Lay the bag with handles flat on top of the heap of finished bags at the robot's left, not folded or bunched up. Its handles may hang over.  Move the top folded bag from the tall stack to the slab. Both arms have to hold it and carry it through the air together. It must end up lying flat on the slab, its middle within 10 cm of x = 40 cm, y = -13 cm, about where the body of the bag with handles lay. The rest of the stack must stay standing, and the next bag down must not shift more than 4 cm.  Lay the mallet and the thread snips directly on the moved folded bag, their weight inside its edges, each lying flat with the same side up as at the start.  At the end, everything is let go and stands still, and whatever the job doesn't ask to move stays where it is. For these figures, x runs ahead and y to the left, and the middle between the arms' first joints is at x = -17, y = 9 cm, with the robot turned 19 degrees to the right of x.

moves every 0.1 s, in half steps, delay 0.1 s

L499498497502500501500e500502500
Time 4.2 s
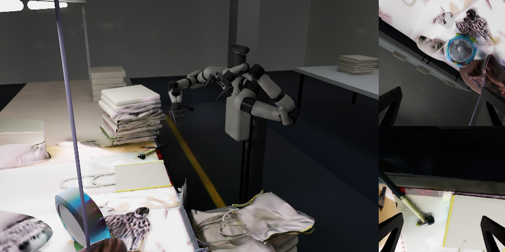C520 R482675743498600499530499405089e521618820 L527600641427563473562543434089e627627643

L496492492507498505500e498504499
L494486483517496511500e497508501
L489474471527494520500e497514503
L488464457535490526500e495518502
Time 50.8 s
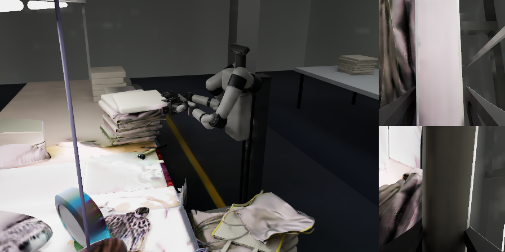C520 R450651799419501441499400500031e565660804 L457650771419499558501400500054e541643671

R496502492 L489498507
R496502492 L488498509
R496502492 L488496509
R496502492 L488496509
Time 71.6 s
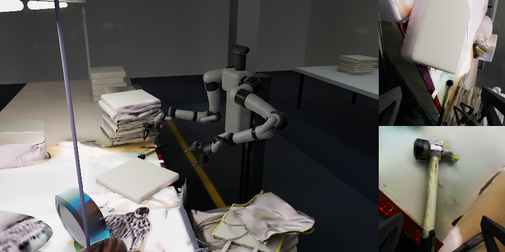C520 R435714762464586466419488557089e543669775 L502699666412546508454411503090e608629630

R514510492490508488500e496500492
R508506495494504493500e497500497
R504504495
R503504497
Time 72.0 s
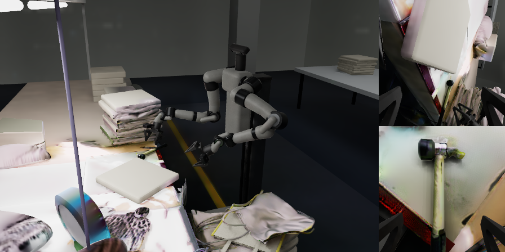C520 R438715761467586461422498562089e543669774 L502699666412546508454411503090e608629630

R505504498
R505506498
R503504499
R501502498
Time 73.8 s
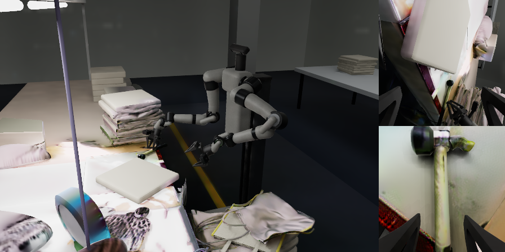C520 R438727759468587462424501565050e541669771 L502699666412546508454411503090e608629630

R490522492501500503500
R491512490
R494504493501500503460
R492496497501500504460
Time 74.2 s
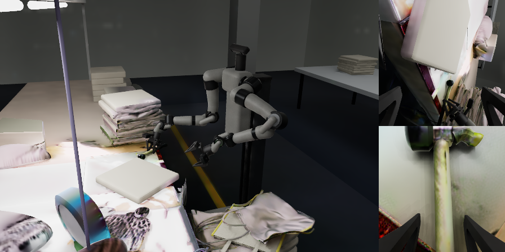C520 R437731758469587462425502566043e540669769 L502699666412546508454411503090e608629630

R494494498501500504465
R497496497501498503481
R495496496501498503482
R496498499501498503482
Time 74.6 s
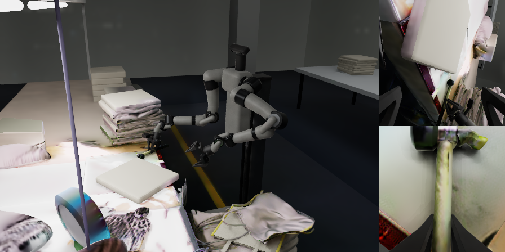C520 R437731758468587462425501566019e540669769 L502699666412546508454411503090e608629630

R498498499
R497464490
R497432484
R487402459499498502490
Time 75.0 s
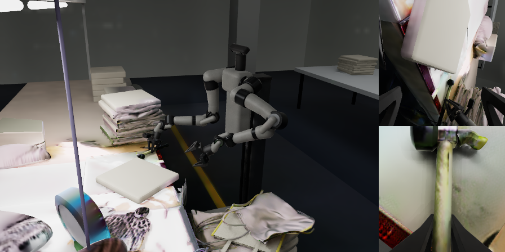C520 R438729756468587462425501566019e540669769 L502699666412546508454411503090e608629630

R481396446501496503490
R483404424499490502490
R479408418499486504490
R482440455499492504490
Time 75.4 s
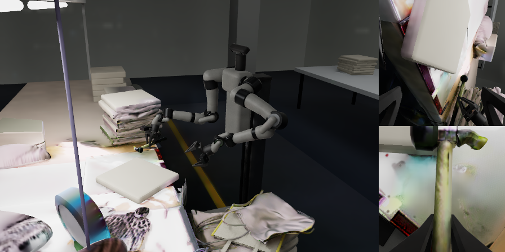C520 R436712743471587460421502561019e538668769 L502699666412546508454411503090e608629630

R488470491
R495492513
R499496508
R496494505
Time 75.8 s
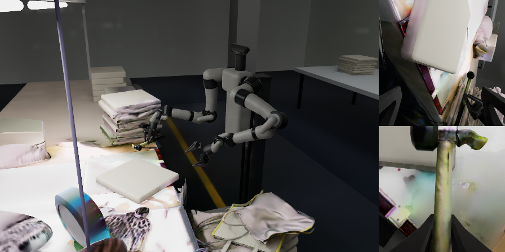C520 R435707738471586459419501559019e535667768 L502699666412546508454411503090e608629630

R496492505
R496492505
R497492503
R497494501
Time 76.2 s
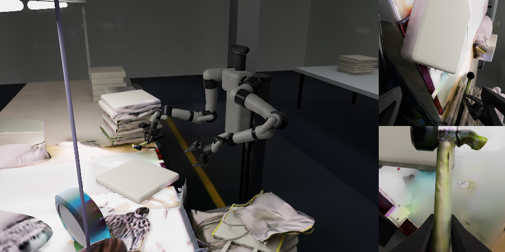C520 R435707739471586459420501559019e535667768 L502699666412546508454411503090e608629630

R497498501
hold
hold
hold
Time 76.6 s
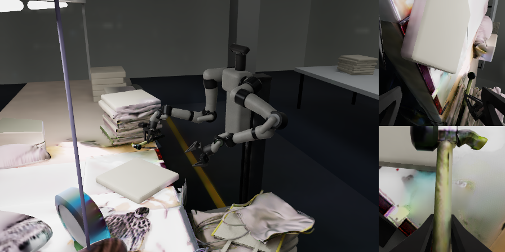C520 R434706739470586459420501560019e535667768 L502699666412546508454411503090e608629630

R499504491e496498499
R492508469501492498490e484494496
R485514441499482497490e469486491
R478516413496476501490e457478489
R478518398496472501490e450472486
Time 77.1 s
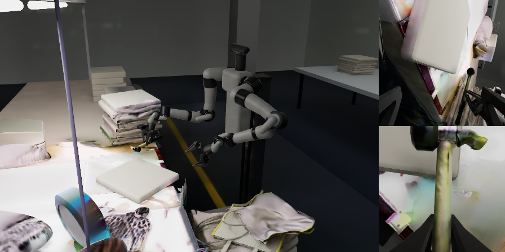C520 R432708732475587457416502554019e531665767 L502698666412546508454411503090e608629630

R480516386497468501490e440464482
R482512387497466501490e437456479
R487510391497468503490e438452477
R491510403499472504490e441448476
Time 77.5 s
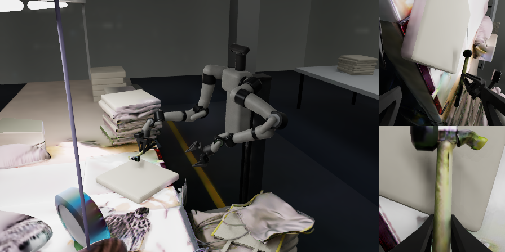C520 R430713711486586451406504534019e520658764 L502698666412546508454411503090e608629630

R494510417499474502490e444446478
R496506437501478503490e451446478
R494502453501484504490e460450481
R493500468501488504490e468458484
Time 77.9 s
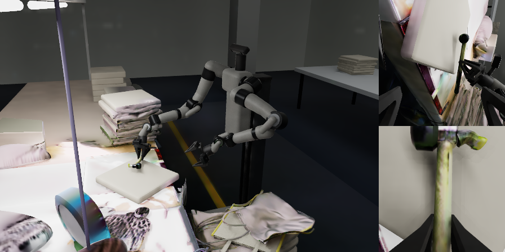C520 R430716697494586450402503517019e509648760 L502698666412546508454411503090e608629630

R492502480501492503490e477466487
R496500488e486480491
R500498489e495492496
R502498490
